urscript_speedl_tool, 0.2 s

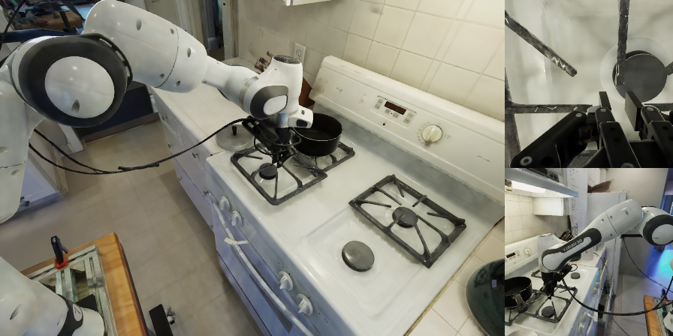R 84 579 623, 0 100 -1, -57 1 82, 21. Camera 634, 0 70 72, 100 0 0

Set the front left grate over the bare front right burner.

speedl(in_tool([0.004, -0.245, -0.001, 0.01, 0.01, 0.01]), a=5)
rq_move(76)
